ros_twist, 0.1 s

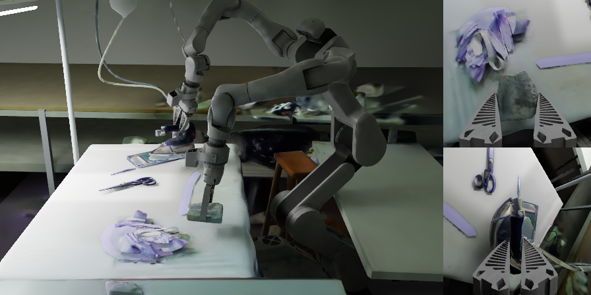R 466 -340 186, 15 -40 -90, 31 -85 43, 29. L 534 242 76, 13 -7 -99, -49 -87 0, 105. Camera 991 1617 826, -33 -88 -34, -94 35 0

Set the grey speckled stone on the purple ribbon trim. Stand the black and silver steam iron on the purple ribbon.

right_twist: {linear: {x: -0.007, y: 0.060, z: -0.002}, angular: {x: 0.01, y: 0.00, z: 0.05}}
right_gripper: {position: 0.000}
left_twist: {linear: {x: 0.000, y: -0.069, z: -0.010}, angular: {x: -0.01, y: 0.01, z: -0.06}}
left_gripper: {position: 0.084}
